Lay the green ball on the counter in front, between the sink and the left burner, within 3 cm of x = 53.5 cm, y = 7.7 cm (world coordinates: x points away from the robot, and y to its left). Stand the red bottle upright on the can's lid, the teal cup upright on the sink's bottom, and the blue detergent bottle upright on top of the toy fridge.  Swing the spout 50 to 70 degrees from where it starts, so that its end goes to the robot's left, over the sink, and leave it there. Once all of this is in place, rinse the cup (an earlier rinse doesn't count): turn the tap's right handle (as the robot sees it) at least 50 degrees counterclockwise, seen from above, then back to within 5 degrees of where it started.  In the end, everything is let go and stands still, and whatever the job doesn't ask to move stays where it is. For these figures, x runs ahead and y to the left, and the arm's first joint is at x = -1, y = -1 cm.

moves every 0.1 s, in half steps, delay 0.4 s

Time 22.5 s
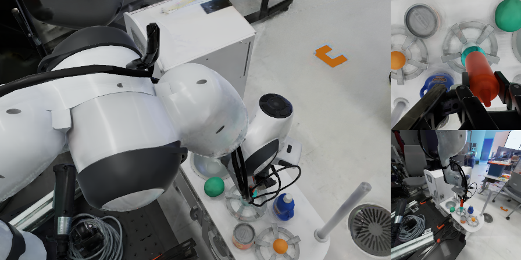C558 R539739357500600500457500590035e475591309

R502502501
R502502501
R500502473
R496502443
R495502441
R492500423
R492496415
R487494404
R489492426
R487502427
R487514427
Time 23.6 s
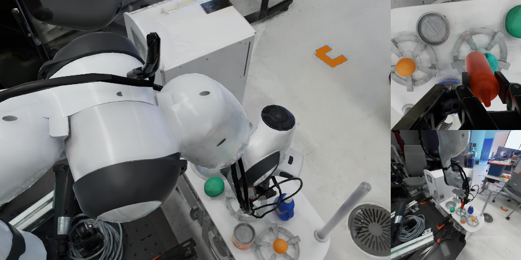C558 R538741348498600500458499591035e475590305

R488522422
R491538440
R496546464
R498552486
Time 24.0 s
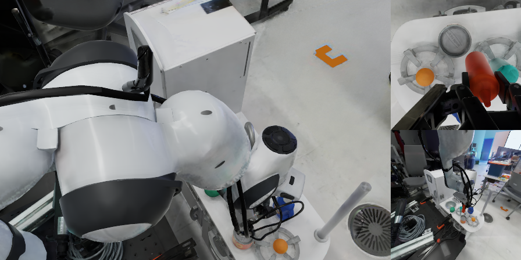C558 R537742337498600500459499591035e475588300

R502546499
R507544502
R513540500
R516538499498496494490
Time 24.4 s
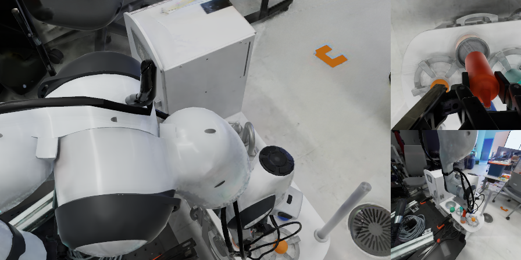C558 R535746329498600500459499591035e476589297

R518532499498496494490
R519532501498496494490
R519532501498496494490
R517532501498496494490
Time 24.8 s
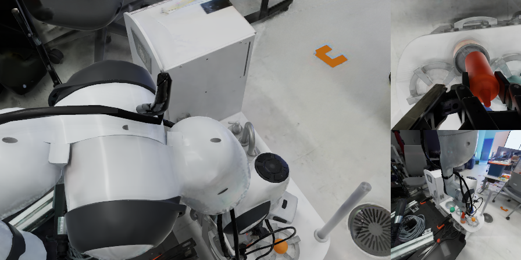C558 R534751329497600501459498591035e477592297

R516532499498496494490
R516526499498496494490
R516522499498498494490
R516516499498498494490
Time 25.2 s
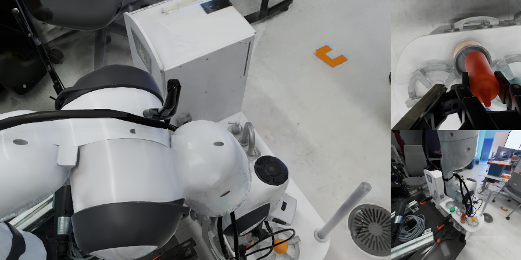C558 R534753329497600501459498591035e478595298

R516514499498496494490
R517514501498496494528
R516514499498496494528
R513512500499498496528
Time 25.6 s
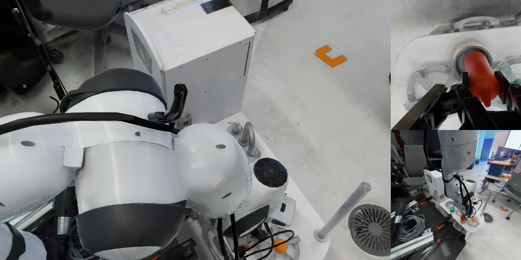C558 R534755329497600501459498591035e479596298

R509510502499500496520
R504506501499502498511
hold
hold
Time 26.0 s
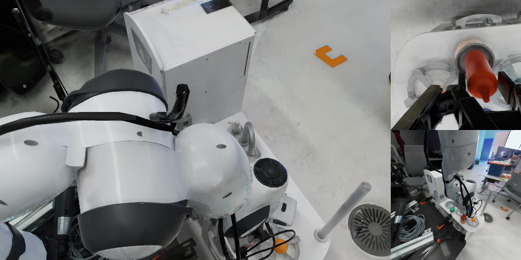C558 R535756329499600500457499590052e479597299

hold
hold
hold
hold
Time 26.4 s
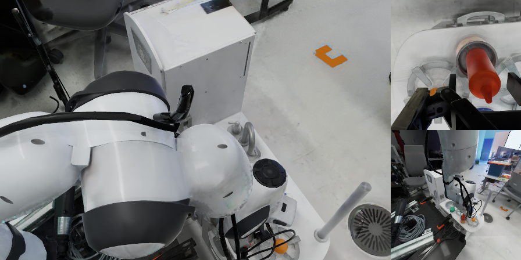C558 R536757329500600500457500590063e479598299

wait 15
R484466496
R471434494
R477426521500496500500
R487428550500492500500
R497442568501490502500
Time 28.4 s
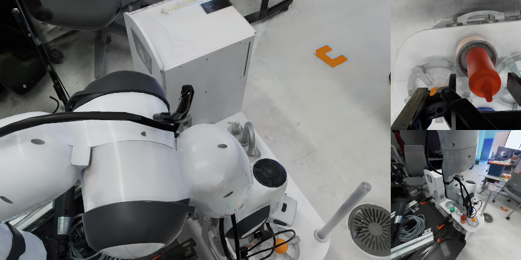C558 R536756329500600500458500591063e479597299

R501476581499488502505
R506506586497486503505
R514528590497484503500
R519534572499488502500
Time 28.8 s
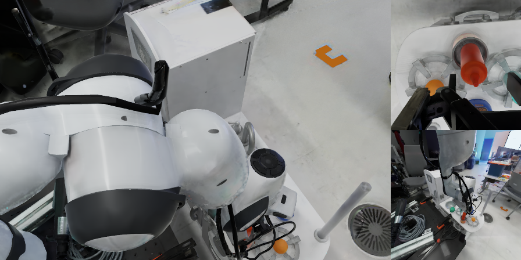C558 R535746334501600501455500589063e476591300

R525546564499490502500
R528554552501492504500
R529556548501494504500
R528554546501492502500
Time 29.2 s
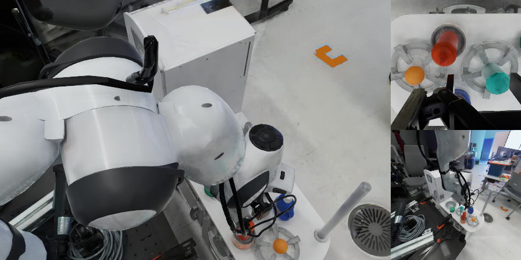C558 R535745345501600500448501586068e475591305

R525548543501492502500
R521540536501492502500
R517536530499494502500
R516532527499494502500
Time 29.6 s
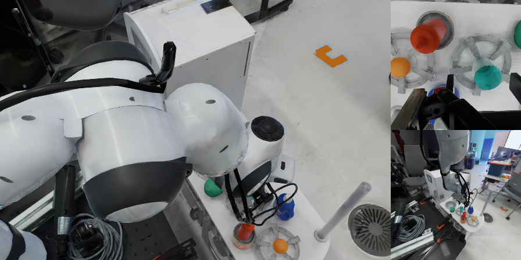C558 R537750351501600500447500585068e477596308

R516532527501494502500
R516532527501494502500
R516532527501494502500
R513530523501494502500
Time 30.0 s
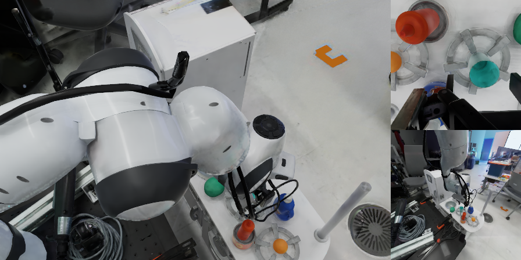C558 R538753354501600500445501584068e478600310

R512524519501494502500
R509522516
R508518514
R508516512
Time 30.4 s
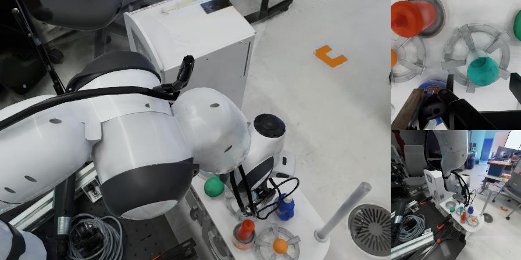C558 R540755356501600500444501583068e479602311

R506516513
R506516513
R505512509
R504508505
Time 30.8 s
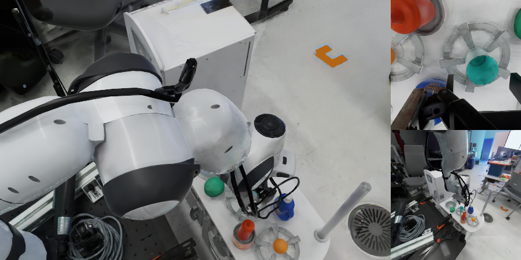C558 R540756356501600500443501582068e479604312

hold
hold
R498496501
R498496499
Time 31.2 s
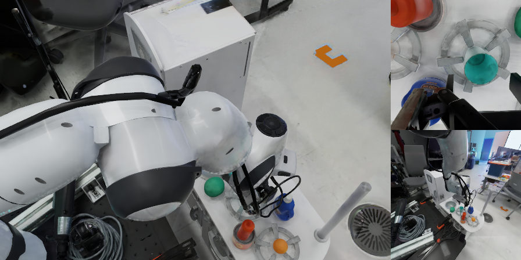C558 R541758358500600500442500581068e479606312

R496496499
R496496499
R498496499
R498496499
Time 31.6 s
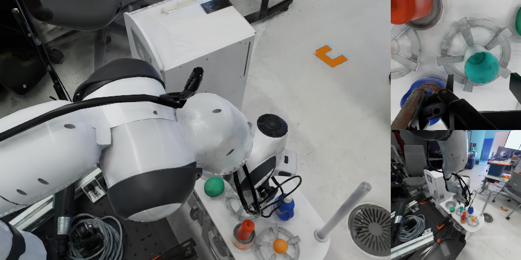C558 R541758358500600500442500582068e479607312

R498496499
R498496499
R494518502
R490538507
R492562507
R497580505
R507582504
R516576504
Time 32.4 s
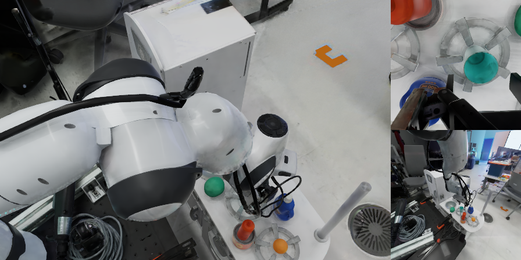C558 R540759358500600500442500582068e480608312

R520556505
R523536506503502495500
R520522505503502495500
R520514505
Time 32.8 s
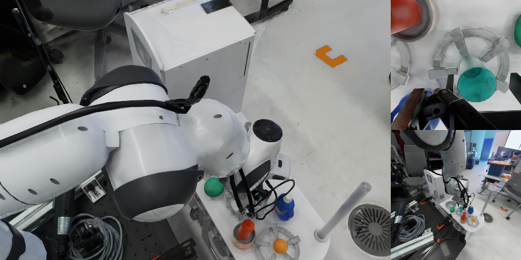C558 R537768359497600499442499581068e480613314

R516512504
R513512502
R511512503501500496460
R507512502501500496460
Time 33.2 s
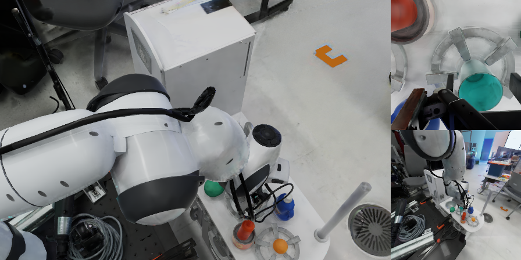C558 R538771359498600499443499582068e481617314

R504508501499500498460
R502502501499500498460
R502498499500500500460
R499500498500500500460
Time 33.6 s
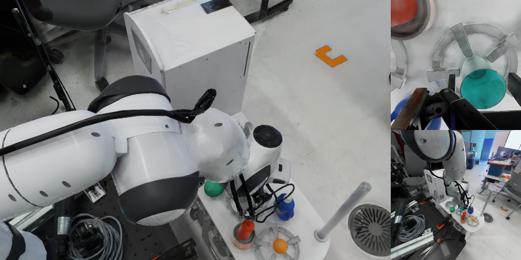C558 R540772359499600500443500582055e481619315

R498500499500500500460
hold
hold
hold
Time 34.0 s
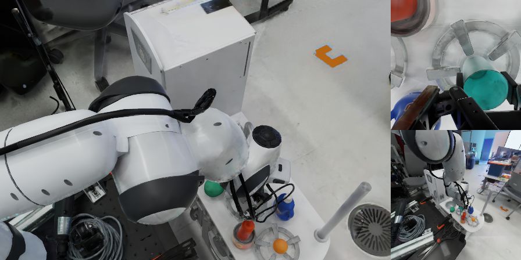C558 R540772359500600500442500582047e480619315

hold
R485484492
R471468486
R471446486
R476424488
R485416492
R492418494
R485438492
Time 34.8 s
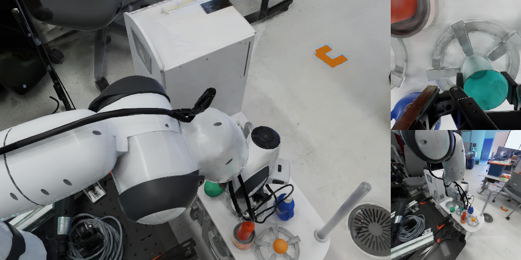C558 R539772359500600501442500581047e480617315

R479458492497504505490
R474472491498504507490
R476480490498504507490
R478480490498502507490
